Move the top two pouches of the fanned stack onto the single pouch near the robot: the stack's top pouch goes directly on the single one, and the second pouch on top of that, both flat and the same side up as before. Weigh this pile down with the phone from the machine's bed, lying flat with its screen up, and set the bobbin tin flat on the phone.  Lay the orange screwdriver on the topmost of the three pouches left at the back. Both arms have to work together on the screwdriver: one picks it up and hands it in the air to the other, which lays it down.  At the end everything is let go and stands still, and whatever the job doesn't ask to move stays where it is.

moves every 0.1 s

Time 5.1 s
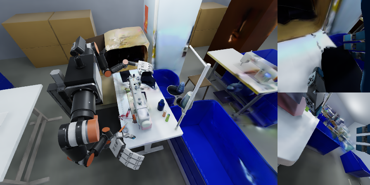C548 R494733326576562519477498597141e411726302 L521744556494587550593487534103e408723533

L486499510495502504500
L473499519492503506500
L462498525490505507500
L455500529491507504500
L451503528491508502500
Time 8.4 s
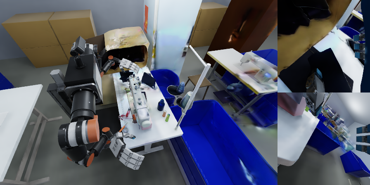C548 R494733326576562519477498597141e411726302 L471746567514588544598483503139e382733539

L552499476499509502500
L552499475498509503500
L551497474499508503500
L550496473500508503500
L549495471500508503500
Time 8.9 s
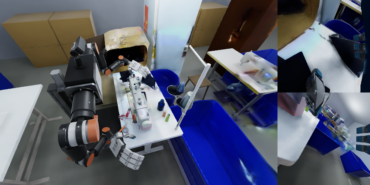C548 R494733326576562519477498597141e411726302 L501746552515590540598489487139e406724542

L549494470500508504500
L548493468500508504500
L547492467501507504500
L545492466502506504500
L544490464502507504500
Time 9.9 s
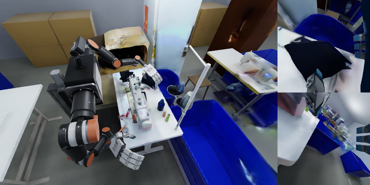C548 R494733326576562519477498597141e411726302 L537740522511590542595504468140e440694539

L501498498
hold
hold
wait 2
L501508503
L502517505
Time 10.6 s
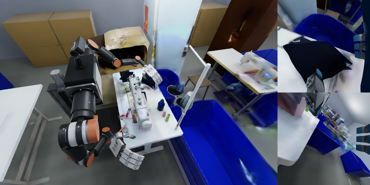C548 R494733326576562519477498597141e411726302 L538743523511590543594504467140e440694539

L501517503
L500515500
L494508501
L488502502
L484502500
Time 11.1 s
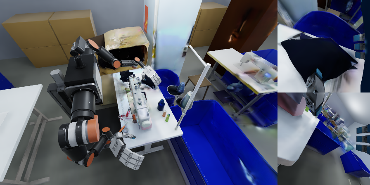C548 R494733326576562519477498597141e411726302 L535747524511590542595504468140e437698539

L482501498
L480501496501499500500
L480502496
L480502496500499500500
L479501497
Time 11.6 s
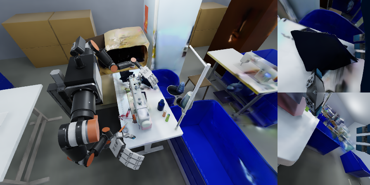C548 R494733326576562519477498597141e411726302 L524747522510590543595504469140e428709535

L482501498500499500500e481517501
L485501498e483514503
L492502500
L498501500
L502492499
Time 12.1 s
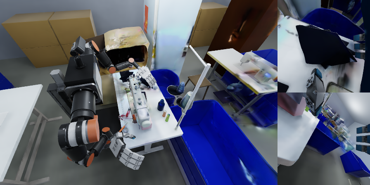C548 R494733326576562519477498597141e411726302 L519747521509590543595504470140e423713536

L505485498
L502483507501493499500
L497484516501487500500
L491491528500481501500
L488494537500475500500
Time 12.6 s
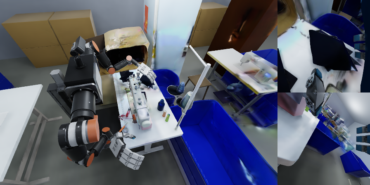C548 R494733326576562519477498597141e411726302 L518740530498590544600505494140e420716534

L484495538501473500500
L482495537501473500500e479514492
L483495531500477499500e482512495
L484496526501482499500
L489497518501487500500
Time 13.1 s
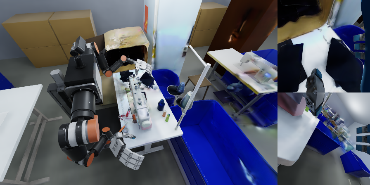C548 R494733326576562519477498597141e411726302 L510737547481590540593504536140e411722529

L493498511500492500500
L497499505500496499500e495503505
Le496503508
hold
hold
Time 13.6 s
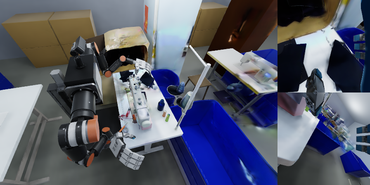C548 R494733326576562519477498597141e411726302 L509737549479590539591504541140e409723530

hold
L495501508
L490503516
L483507527
L479509534500499500500
L477509536500498501500
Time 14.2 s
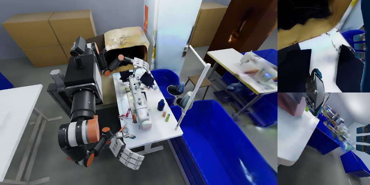C548 R494733326576562519477498597141e411726302 L501739561479590538591504542141e404726538

L477509536
L478509535500498500500
L479509534
L485510524
L491510514
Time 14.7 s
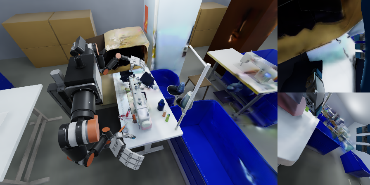C548 R494733326576562519477498597141e411726302 L492744576478590538590504543141e396728548

L496511505
L499512501
L504507497
L509502494
L514500495
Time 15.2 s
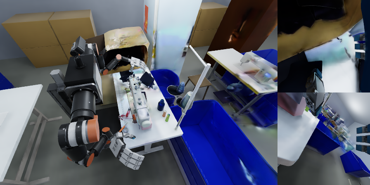C548 R494733326576562519477498597141e411726302 L494748577478590538590504544141e396728547

L516499497
L518498498
L520498499500502500500
L520498498
L520498498e517493497
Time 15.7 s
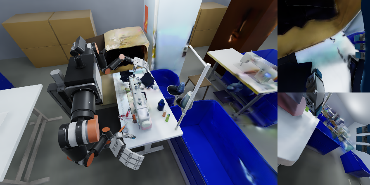C548 R494733326576562519477498597141e411726302 L503747576478590538591504542141e404725547

L520499497500501500500
L520499496500502500500
L519499495
L519499495500501499500
L519499494500502499500
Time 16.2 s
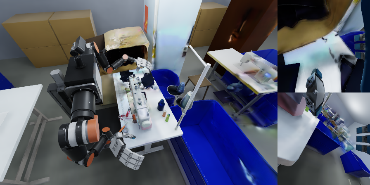C548 R494733326576562519477498597141e411726302 L514747573480590539592504540142e411721546

L518499492
L518499491500502500500
L518500490500503500500
L517500489
L516499489500502500500
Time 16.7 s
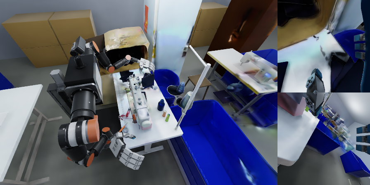C548 R494733326576562519477498597141e411726302 L523748568481590540593504536142e418717545

L515499488500503500500
L515499487
L513500488499502500500
L510500490
L505499495
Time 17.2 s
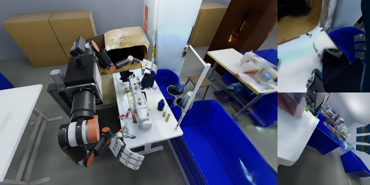C548 R494733326576562519477498597141e411726302 L529748563482590540594504533142e422714543

L502499499
L500492503
L499483505
L499486488497502497500
L499492470493505495500
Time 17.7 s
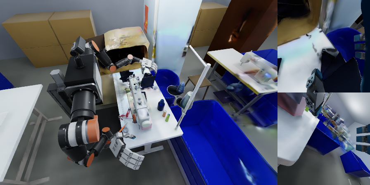C548 R494733326576562519477498597141e411726302 L529742559486592537595502531142e422714542

L496500453489506494500
L495504443487506492500e484513471
L492507439487507492500e481513469
L491506439486506493500
L491504446488505495500
